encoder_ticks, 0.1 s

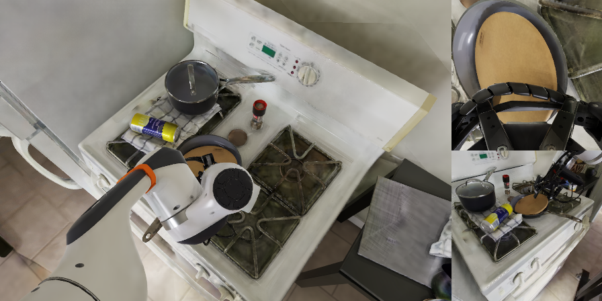R joints -3 0 3 -134 33 147 15, 571 51 68, 28 31 -91, -60 -68 -42, 68. Camera 328 -118 827, 40 21 -89, 47 -88 1
2014,2053,2087,529,2428,3719,2217,68

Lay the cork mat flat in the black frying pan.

2029,2089,2089,605,2172,3624,2463,70
